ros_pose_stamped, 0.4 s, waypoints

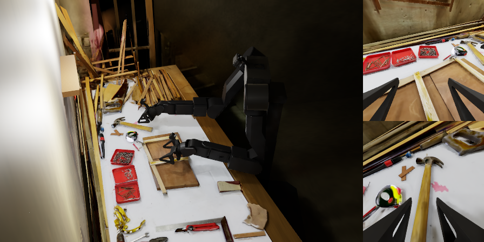R 649 -102 62, 79 6 -61, -5 -99 -16, 50. L 442 229 95, 94 0 -35, 0 -100 2, 99. Camera 153 1562 1228, 12 -82 -56, -99 -14 0
right_pose: {position: {x: 0.6487, y: -0.1020, z: 0.0618}, orientation: {x: -0.894, y: 0.057, z: -0.440, w: 0.060}}
right_gripper: {position: 0.0503}
left_pose: {position: {x: 0.4425, y: 0.2289, z: 0.0950}, orientation: {x: 0.823, y: 0.007, z: 0.569, w: 0.005}}
left_gripper: {position: 0.0993}

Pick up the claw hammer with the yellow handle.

right_pose: {position: {x: 0.6939, y: -0.1005, z: 0.0368}, orientation: {x: -0.916, y: 0.110, z: -0.383, w: 0.055}}
left_gripper: {position: 0.0991}
